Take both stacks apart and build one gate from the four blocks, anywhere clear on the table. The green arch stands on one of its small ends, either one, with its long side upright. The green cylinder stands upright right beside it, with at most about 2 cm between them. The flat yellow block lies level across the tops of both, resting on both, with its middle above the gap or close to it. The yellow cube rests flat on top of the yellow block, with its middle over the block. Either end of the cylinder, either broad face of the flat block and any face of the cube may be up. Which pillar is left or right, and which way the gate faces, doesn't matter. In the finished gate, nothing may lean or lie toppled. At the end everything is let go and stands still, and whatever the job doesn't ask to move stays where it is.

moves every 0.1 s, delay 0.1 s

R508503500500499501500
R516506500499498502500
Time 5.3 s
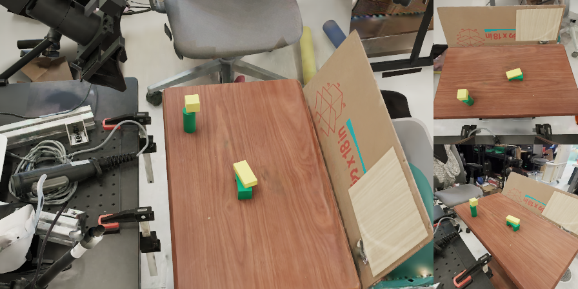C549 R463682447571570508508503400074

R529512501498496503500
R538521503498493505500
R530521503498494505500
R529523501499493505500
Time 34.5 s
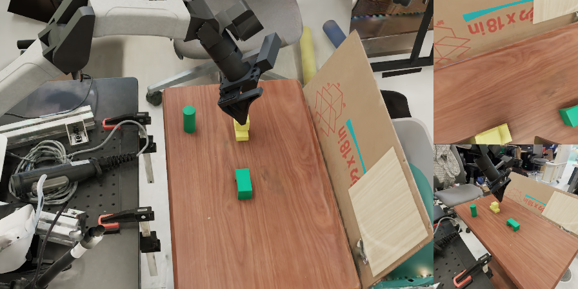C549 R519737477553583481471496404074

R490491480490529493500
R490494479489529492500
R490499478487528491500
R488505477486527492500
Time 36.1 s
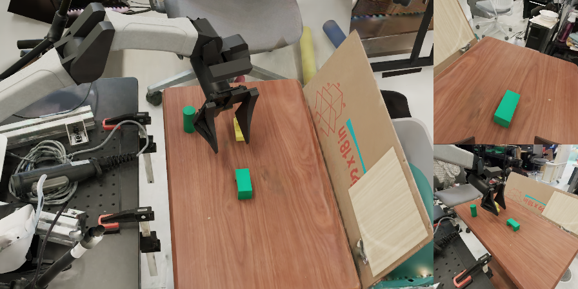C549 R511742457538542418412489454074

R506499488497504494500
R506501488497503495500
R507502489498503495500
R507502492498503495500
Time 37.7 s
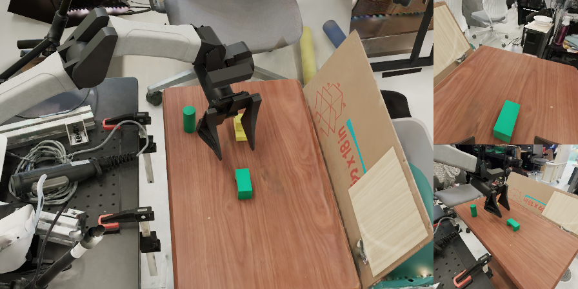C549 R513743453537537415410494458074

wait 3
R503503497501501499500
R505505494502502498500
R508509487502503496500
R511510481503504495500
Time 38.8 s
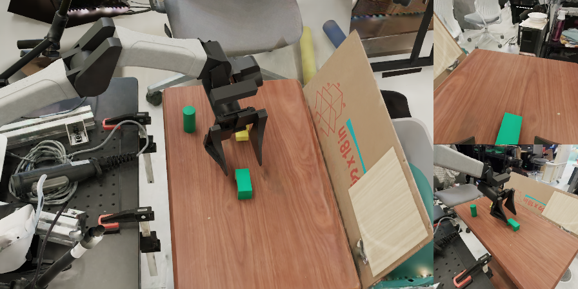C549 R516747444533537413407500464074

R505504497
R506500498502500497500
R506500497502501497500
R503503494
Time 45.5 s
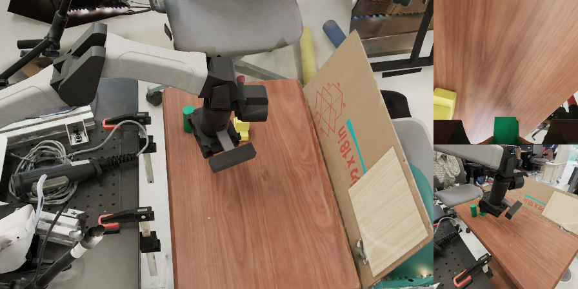C549 R493746474490593534409505460026

R497509507
R503503506
R503503504
R503502502
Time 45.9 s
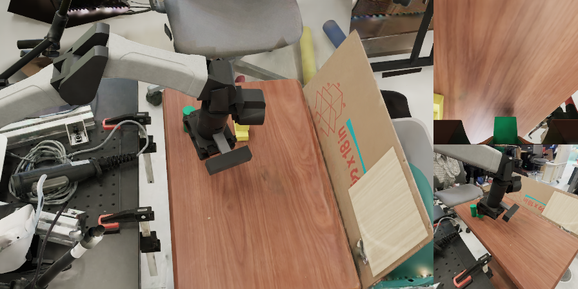C549 R491748475487593534409503459026

R503502502
R503501502
R504501502
R503500502
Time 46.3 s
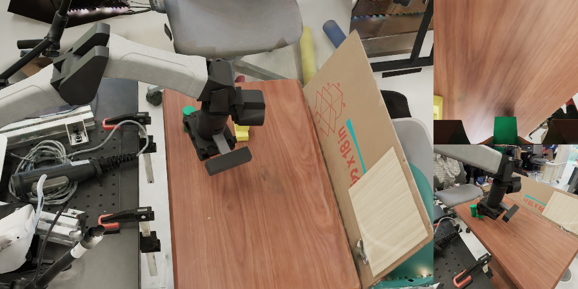C549 R491749475487593534409502459026

R503497502
R502497501
R502496501
R502494500
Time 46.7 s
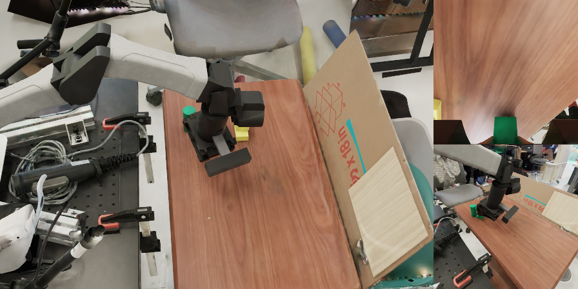C549 R491750476487593534409503460026

R502494499
R502494499
R502494500
R502494499
R502495500
R502495500
R501496500
R501497499
hold
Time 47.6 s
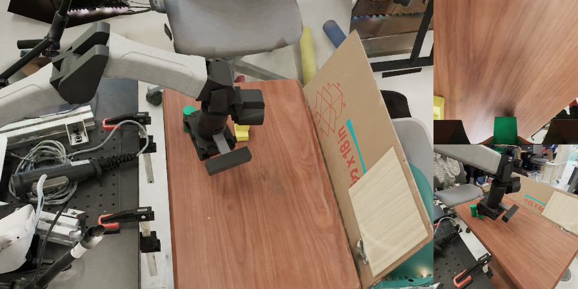C549 R491749476488593535409504460026

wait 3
R499504499499500501490
R498506499499500502490
R497508499
R497510499499500503490
R496512499499500504490
R496512499499500504490
R495513499499500504490
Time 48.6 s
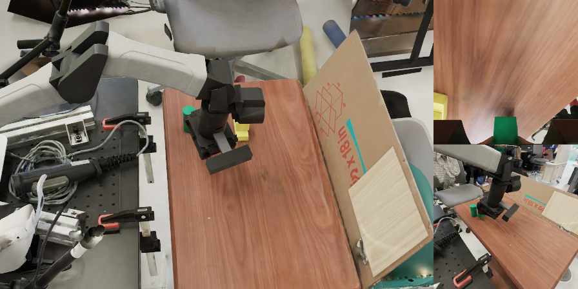C549 R492748476490593535409505460026

R493515499499500505490
R492516499499500505490
R492516499499500505490
R491516499499500505490
R492515499499500505490
R492515499499500505490
R492514499499500505490
R495510499499500503490
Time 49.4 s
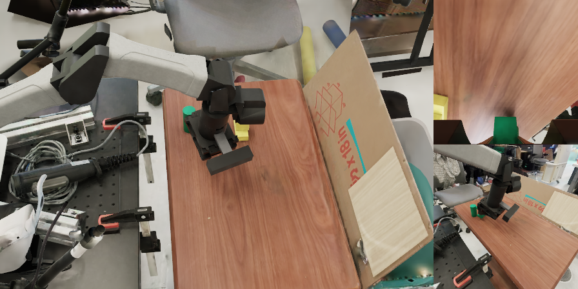C549 R492751476488593535408503460026

R497504499
hold
hold
R499499499499500501540
R499499499499500501540
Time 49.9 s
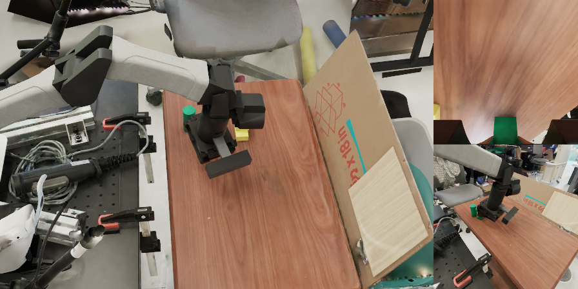C549 R491752476487593534408502460028

R499498499499500500540
R501498500500500500525
R503488500500500498505
R505478501501500496500
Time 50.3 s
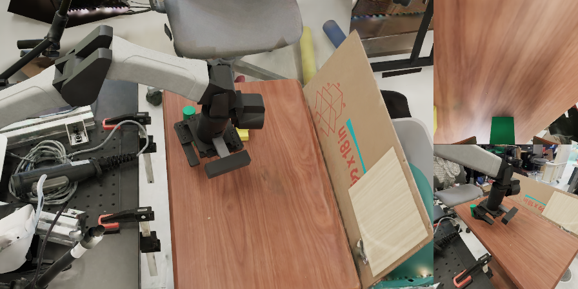C549 R490752476486593534409501460072

R507462501501500493500
R509446501501500490500
R511435502500496486500
R513430503500492481500
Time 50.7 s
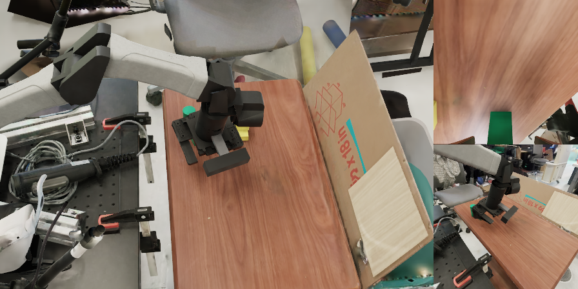C549 R490748476486593533409501460074

R513445503498487479500
R512461503496482479500
R511477502494479480500
R513487501493477480500
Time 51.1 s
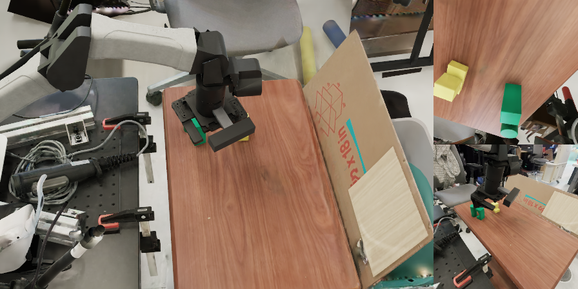C549 R492736477496595531414512451074

R517488501492476478500
R520487500492476477500
R522486499492476476500
R524484499492476476500
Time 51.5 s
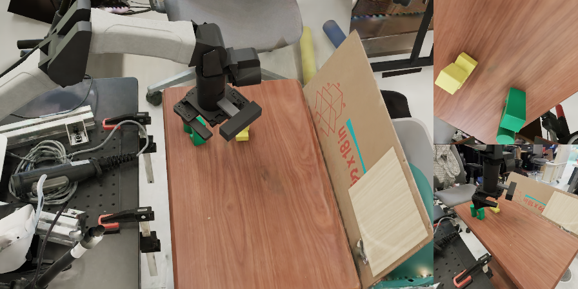C549 R492739478500597522430516430074

R527481500492476475500
R529479500492476475500
R529479501491475475500
R529479501490475476500
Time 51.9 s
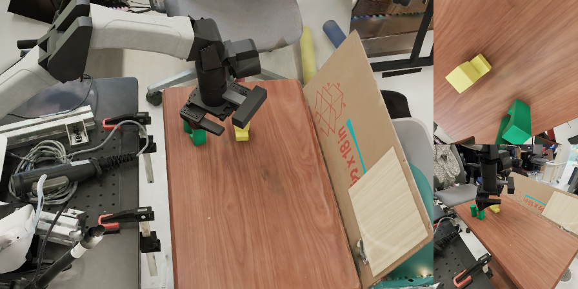C549 R495741478509598516449518416074

R529479501490475476500
R530479501490476477500
R530479501489476477500
R532478501489476477500
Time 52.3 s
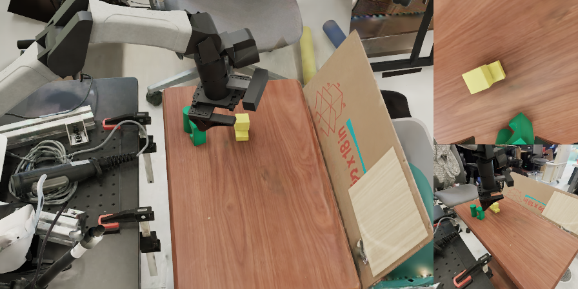C549 R498742479517598510469515406074

R532478501488476478500
R533477502488477478500
R535479503489479479500
R533483503491482480500
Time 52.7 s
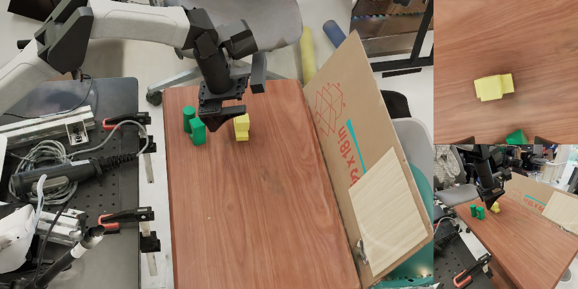C549 R503743480528596503494505400074

R529483502494486483500
R526486501496491486500
R524486501499494488500
R523487502500496489500
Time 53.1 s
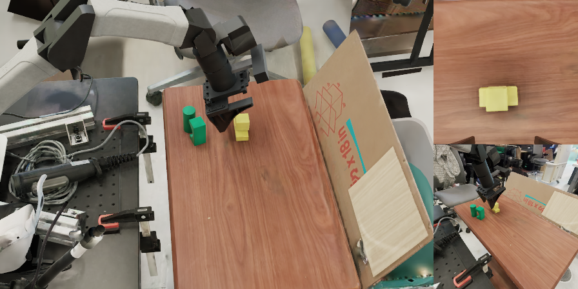C549 R507744480534594501503499400074

R521490503501497490500
R520493503501497492500
R519497503501498492500
R517498503501498493500
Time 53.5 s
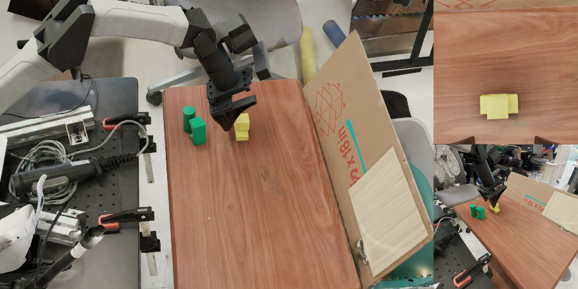C549 R509744480538593501504499400074

R516498503501498493500
R514498502500498495500
R512499501500498495500
R511499501500498496500
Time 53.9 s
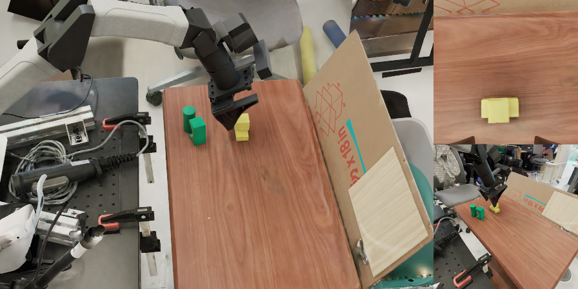C549 R510744480540592501504500400074

R512498502500497496500
R510498502500498496500
R509497501501498496500
R508494501501499497500
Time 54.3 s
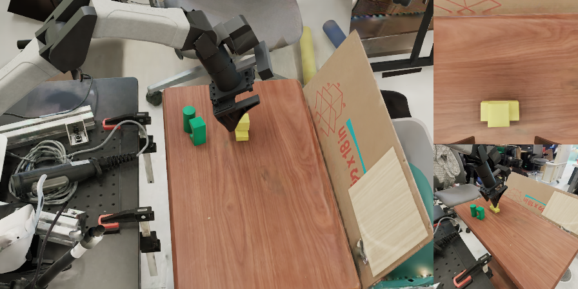C549 R512745481541591502506499400074

R505494501
R502495500
R501497500
hold
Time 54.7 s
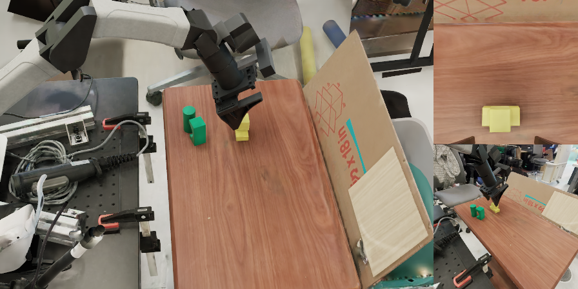C549 R513744481543590502507499400074

hold
hold
R497502500
R497502500
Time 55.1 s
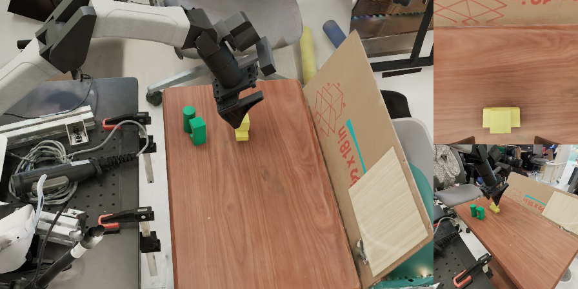C549 R514743481544590503507500400074

R497502500
R501505501501500500500
R504509502501500499500
R509516504501500497500
R513521506502500496500
R514520506502500495500
R512518504502500496500
R511513504502500496500
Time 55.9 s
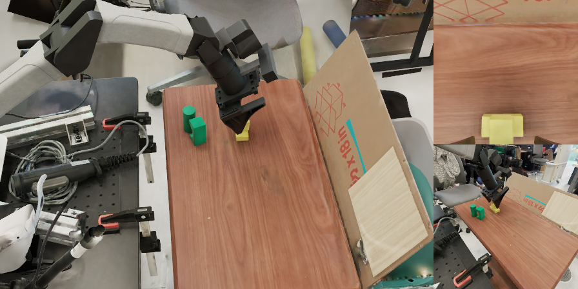C549 R516749482545589503507500400074

R509511503502500496500
R507511504501500497500
R505510503
R502513502
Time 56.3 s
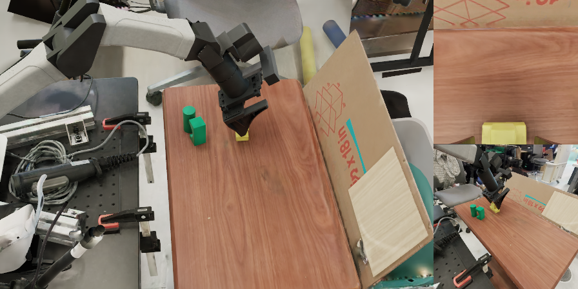C549 R518751483548588504507501400074

R501514500500500500500
R500514500
R499512499
R499509500
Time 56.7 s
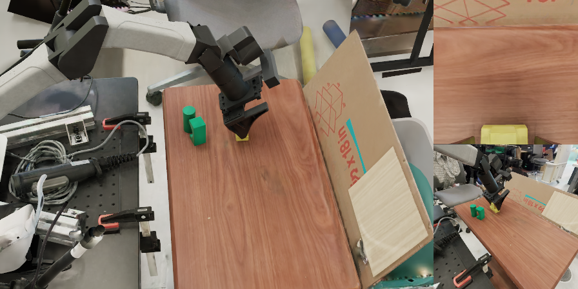C549 R518753483548588504507501400074

R499509500
R498509499
R498509499
R498509499
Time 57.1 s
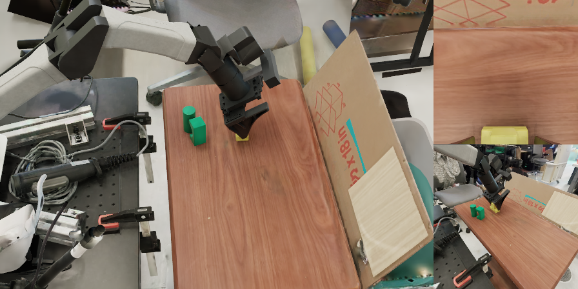C549 R519753483548588504507501400074

R497509499
R497507499
R498505500
hold
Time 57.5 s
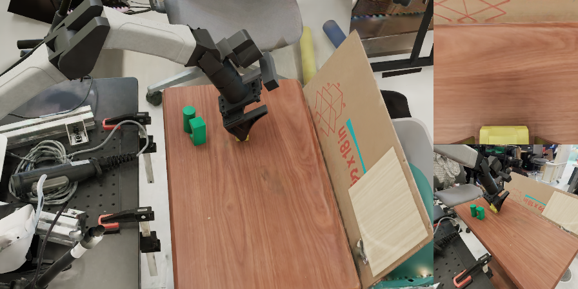C549 R518755483548588504507501400074

hold
hold
hold
R500499500500500501460
R500499500500500501460
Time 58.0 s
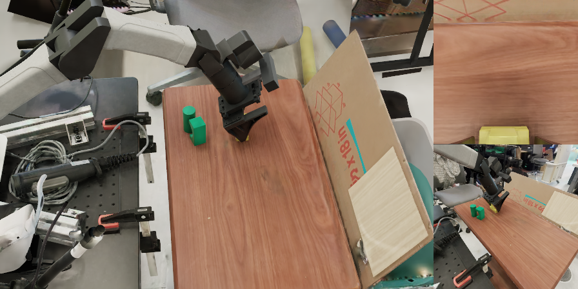C549 R518755483548588504507501400061

R500499500500500501460
R500499500500500501460
R500499500500500501460
R499499500500500501460
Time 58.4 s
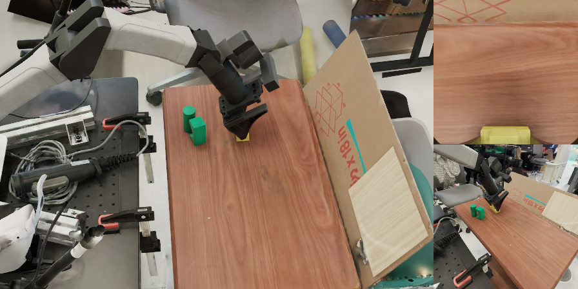C549 R519755483548588504507501400057

R498499500
R497499500
R500490500500500499490
R503481500501500497490
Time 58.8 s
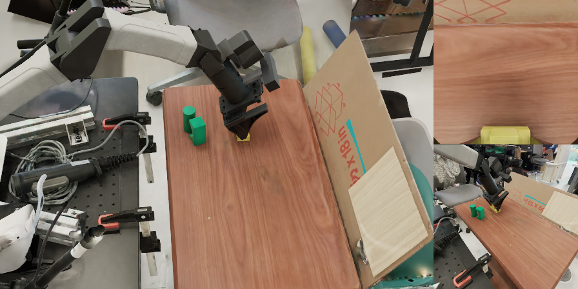C549 R518755483548588504507501400057

R507465501502500493490
R510449503503500491490
R513429505504500487490
R517409506505500483490
R516416505505500484490
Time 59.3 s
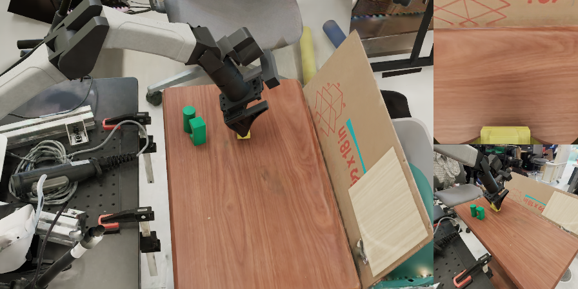C549 R519751483550587505507501400057

R507417503504497485490
R496424501503494487490
R481440500501488491490
R473450500500484492490
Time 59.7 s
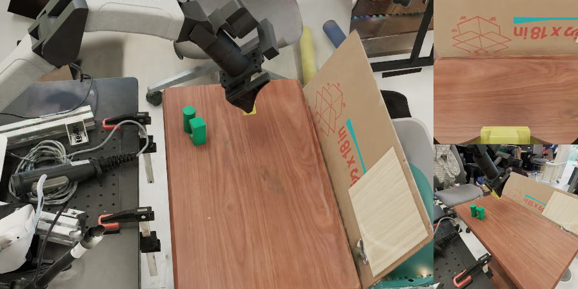C549 R520733483557582508509503400057

R469459501500481492490
R468464501500480492490
R468467501500480491490
R469468502501480490490
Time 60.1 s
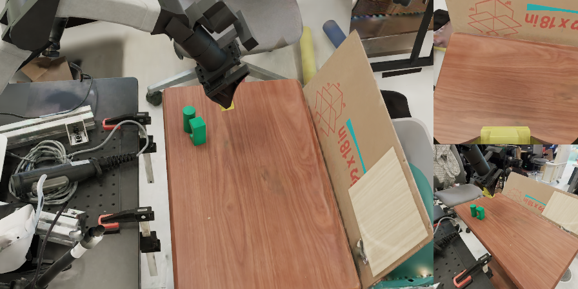C549 R506728481552584514525500403057

R472475502501481490490
R474482503501482491490
R487483505502486491490
R496492505502491493490
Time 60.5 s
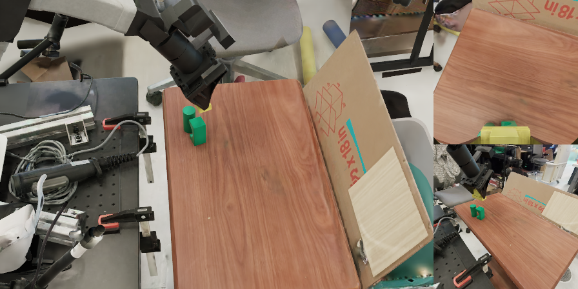C549 R494729479548586521541499409057

R503496506502494494490
R504500505502496495490
R502505504502497497490
R501509504501498499490
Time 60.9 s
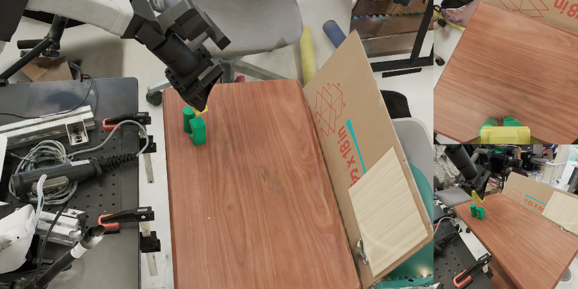C549 R493730480547585523546499411057

R500512503
R500513503501499500490
R501508503
R501507503
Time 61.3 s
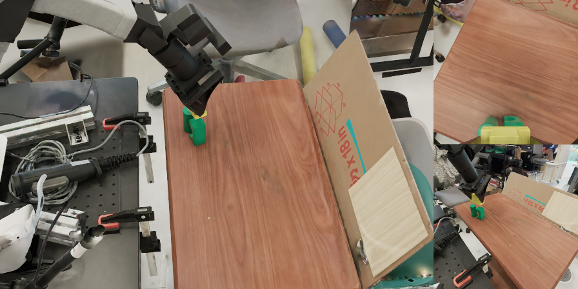C549 R492734480544587522546500411057

R501506503501499498490
R501508503
R501507503501499499490
R502505503
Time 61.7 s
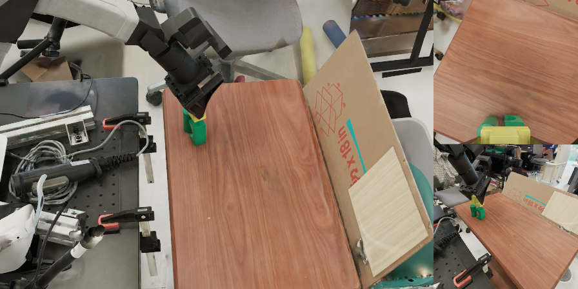C549 R492735479543588522546500411057

R502502503501499497490
R503499503502499497490
R503497503502499496490
R503497504502499496490
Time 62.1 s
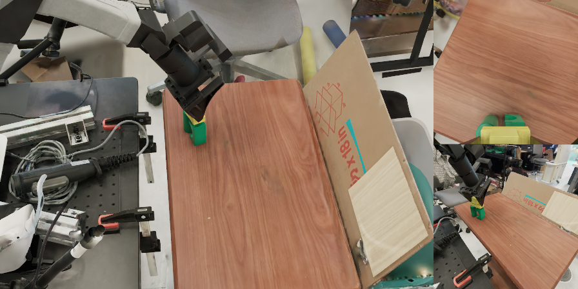C549 R492737479542588522546500411057

R502497503502499497490
R502496503501499497490
R503494503501499497490
R502494502
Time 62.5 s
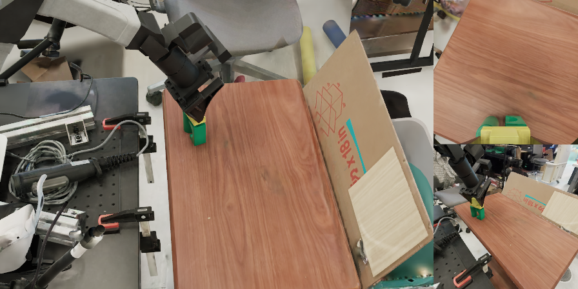C549 R492738480543588523546500411057

R501494501
R500494501
R500494501
R500494501
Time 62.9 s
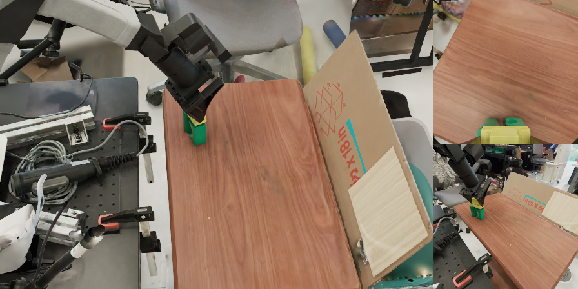C549 R492738480543587523547500412057

R501494500
R501495500
R500497499
hold
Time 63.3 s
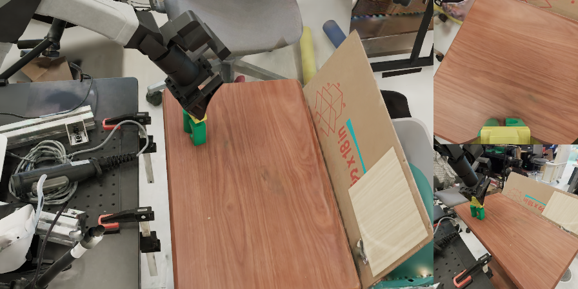C549 R492737480544587523547500412057

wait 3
R499504499
R498507499499500502490
R498508499
R498509499
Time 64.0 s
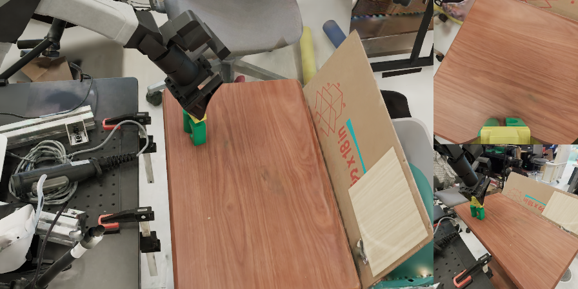C549 R492737480544587523547500412057

R498512499499500503490
R498512499499500503490
R498511499499500503490
R498511499499500503490
R498511499499500503490
R498511499499500503490
R498511499499500503490
R498511499
R498511499
R499510499
R499506500
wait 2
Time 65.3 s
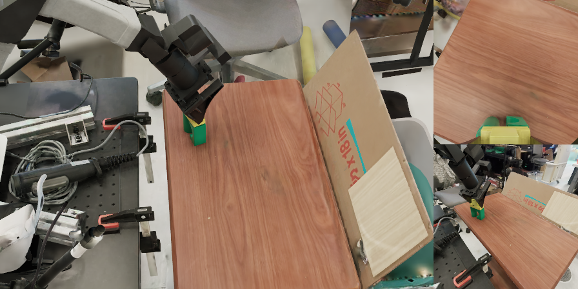C549 R491739480542588523547500412057

hold
R501499500500500500517
R501499500500500500517
R502491500501500498517
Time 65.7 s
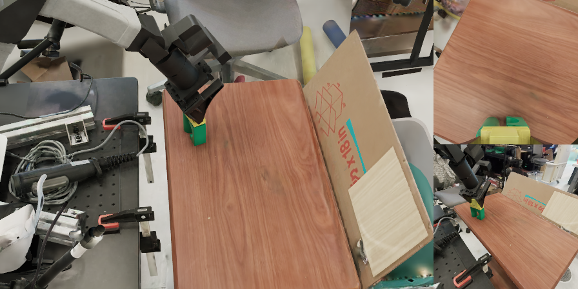C549 R492739480542588523547500412073

R503482501501500497500
R506468502502500493500
R508454503503500490500
R502442500504500487500
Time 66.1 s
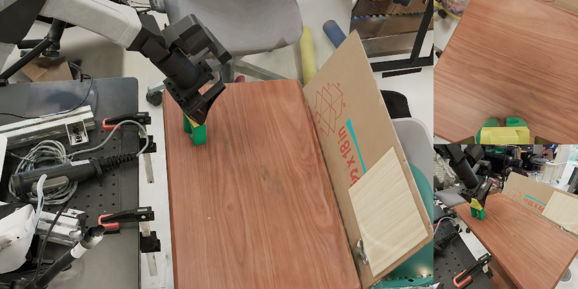C549 R492739480543588523547500412075

R495431497505500485500
R482438493505500486500
R472457489503500491500
R473478490502500495500
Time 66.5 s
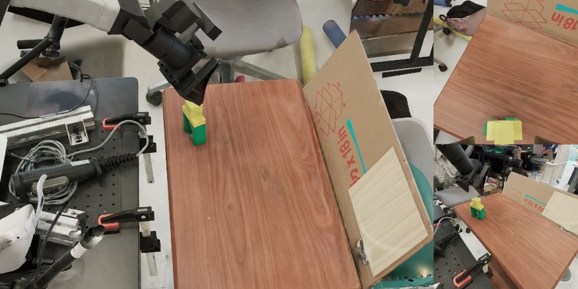C549 R490722480552581526547498412075

R477489492501500496500
R479492493501500496500
R482488494502500495500
R489483495503500493500
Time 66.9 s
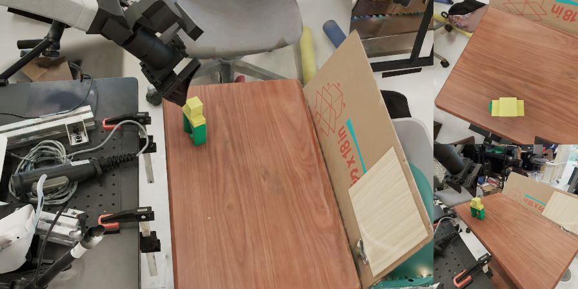C549 R481722477551582526547499412075

R496481497503500492500
R496484498502500493500
R494487498502500493500
R492489497502500494500
